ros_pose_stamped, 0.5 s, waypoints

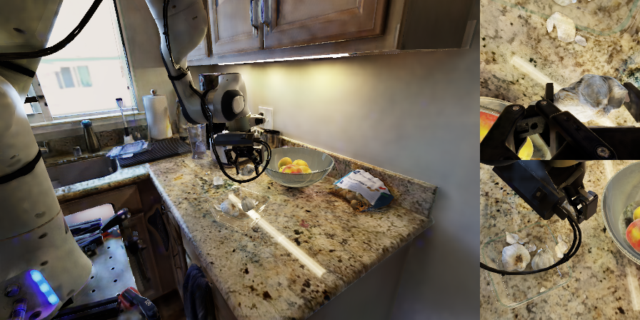R 578 151 96, 13 -5 -99, -55 83 -11, 70. Camera 123 -492 464, 51 77 -37, 82 -57 -5
pose: {position: {x: 0.5776, y: 0.1512, z: 0.0959}, orientation: {x: -0.292, y: 0.954, z: -0.042, w: 0.053}}
gripper: {position: 0.0698}

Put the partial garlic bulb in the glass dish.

pose: {position: {x: 0.5214, y: 0.0774, z: 0.1084}, orientation: {x: -0.582, y: 0.813, z: -0.009, w: 0.013}}
gripper: {position: 0.0291}
